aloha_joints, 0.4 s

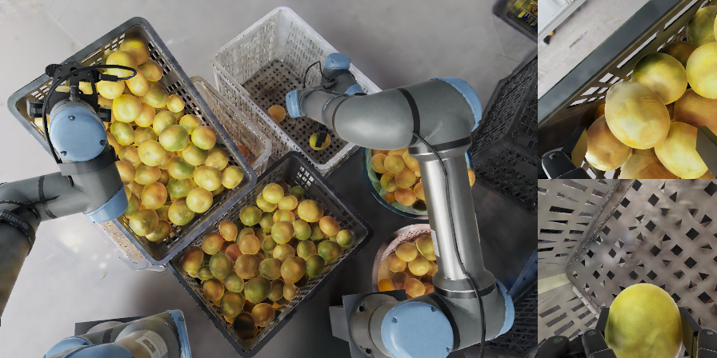R joints -80 -157 -76 -61 99 -71, 615 -300 96, -43 9 -90, 88 -19 -43, 59. L joints -81 -87 -132 -9 106 19, 529 349 578, 59 38 -71, 8 -91 -42, 88. Camera 93 5 1332, 30 -9 -95, -10 -99 6
[-1.411, -1.518, -2.307, -0.151, 1.852, 0.326, 1.00, -1.395, -2.741, -1.333, -1.062, 1.735, -1.231, 0.67]

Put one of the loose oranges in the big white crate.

[-1.380, -1.587, -2.314, -0.056, 1.825, 0.350, 1.00, -1.393, -2.763, -1.324, -1.048, 1.736, -1.229, 0.22]
